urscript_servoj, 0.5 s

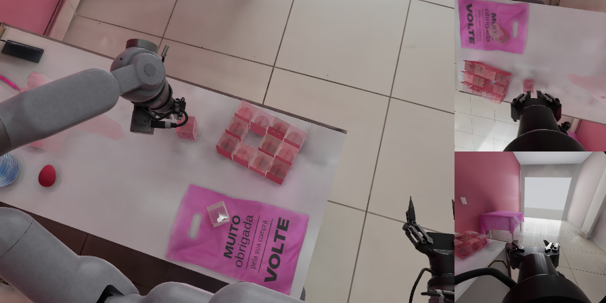R joints -97 64 72 135 36 -35 -25, 420 -332 147, 94 23 -27, 25 -97 2, 88. L joints 93 41 -53 -110 2 -36 46, 438 274 93, 13 -7 -99, -19 98 -9, 19. Camera 104 26 1110, 28 9 -96, 32 -95 0
servoj([-1.6970, 1.1142, 1.2543, 2.3544, 0.6301, -0.6089, -0.4368]) # right
rq_move(0) # right
servoj([1.6281, 0.7091, -0.9254, -1.9113, 0.0319, -0.6370, 0.7943]) # left
rq_move(200) # left

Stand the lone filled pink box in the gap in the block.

servoj([1.6586, 0.7035, -0.9279, -1.9169, 0.0589, -0.6157, 0.7740]) # left
rq_move(198) # left
